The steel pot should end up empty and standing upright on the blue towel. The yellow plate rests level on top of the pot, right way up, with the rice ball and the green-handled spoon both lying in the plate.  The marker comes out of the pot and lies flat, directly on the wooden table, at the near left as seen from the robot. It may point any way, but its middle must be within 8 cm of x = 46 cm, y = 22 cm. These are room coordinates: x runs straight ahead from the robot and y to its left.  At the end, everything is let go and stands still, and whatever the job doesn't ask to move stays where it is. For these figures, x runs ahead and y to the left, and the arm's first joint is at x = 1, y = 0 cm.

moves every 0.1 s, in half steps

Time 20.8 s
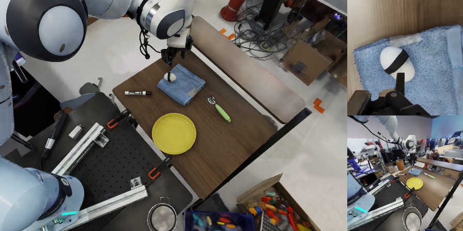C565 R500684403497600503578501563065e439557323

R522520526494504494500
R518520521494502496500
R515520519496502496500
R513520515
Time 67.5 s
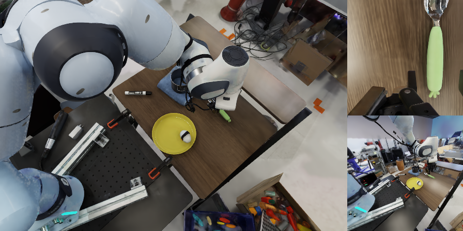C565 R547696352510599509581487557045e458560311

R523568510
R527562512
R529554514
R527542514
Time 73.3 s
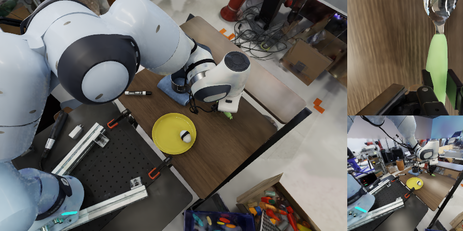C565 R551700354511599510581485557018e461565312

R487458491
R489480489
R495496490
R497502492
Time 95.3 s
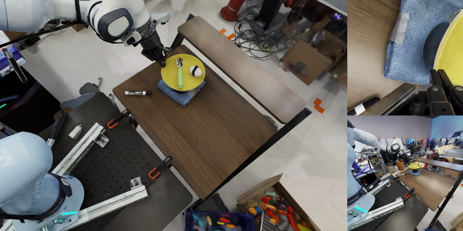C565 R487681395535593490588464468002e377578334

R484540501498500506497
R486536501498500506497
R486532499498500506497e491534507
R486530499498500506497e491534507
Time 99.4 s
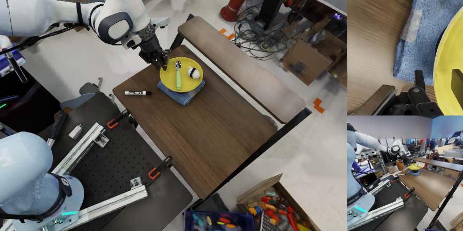C565 R485685395533594488589466469031e376583336

R498488502
R492476503
R483440507
R473412508
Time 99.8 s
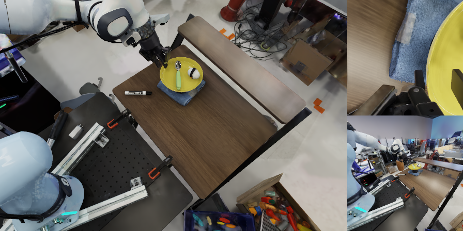C565 R486681396535593489588464469031e375581335

R470400502500500504540
R470402496500500506540
R475426488499502508540
R479446482497502508540
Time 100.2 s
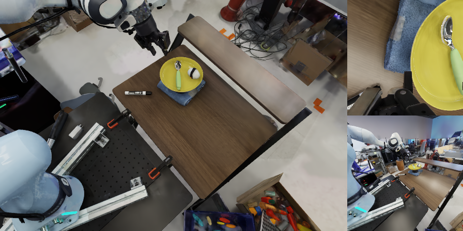C565 R484666398535593490588464469056e373575332

R481474483498502506534
R481490485498502506525
R479500486498500504516
R479502488496500504507
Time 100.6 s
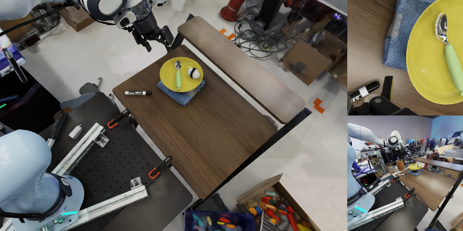C565 R484664397534594490588465469086e373573331

R479502488
R481502490
R485500491
R490498493
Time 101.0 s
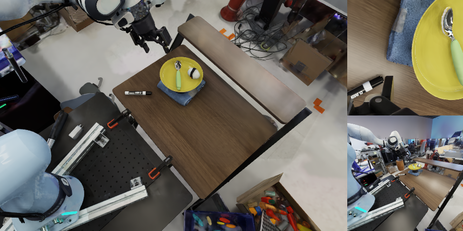C565 R482664396533594489589466469086e372573330

R496498496
hold
hold
hold
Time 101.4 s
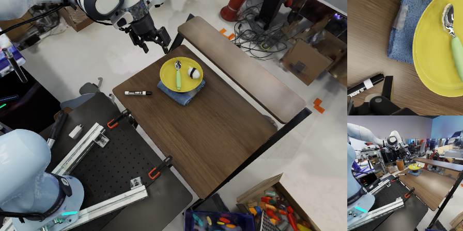C565 R482664396532594488589466469086e372573330

hold
hold
hold
hold
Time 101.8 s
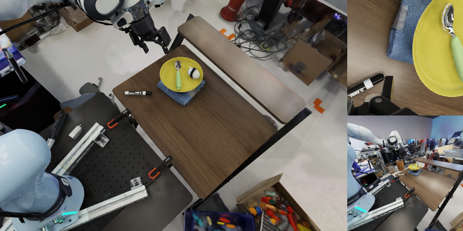C565 R482664396532594488589466469086e372573330

hold
hold
hold
hold
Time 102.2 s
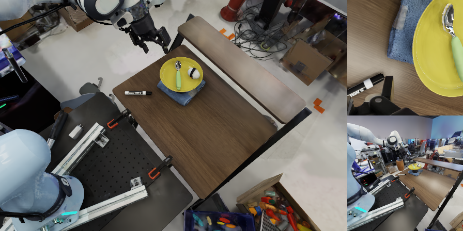C565 R482664396532594488589466469086e372573330

hold
hold
hold
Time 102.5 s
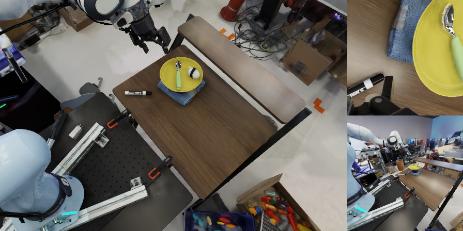C565 R482664396532594488589466469086e372573330

hold
hold
hold
hold
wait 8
done
